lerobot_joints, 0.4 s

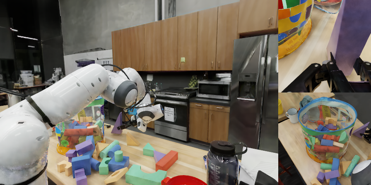R joints -17 61 25 -73 45 111 56, 705 216 53, -11 89 -44, 99 13 1, 34. Camera -185 -469 450, 85 50 -14, 50 -86 -4
{"j1.pos": -16.8, "j2.pos": 60.6, "j3.pos": 25.4, "j4.pos": -72.5, "j5.pos": 44.9, "j6.pos": 111.2, "j7.pos": 56.1, "grip.pos": 39}

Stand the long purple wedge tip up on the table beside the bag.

{"j1.pos": -15.1, "j2.pos": 61.2, "j3.pos": 24.0, "j4.pos": -71.4, "j5.pos": 44.3, "j6.pos": 111.3, "j7.pos": 56.8, "grip.pos": 0}
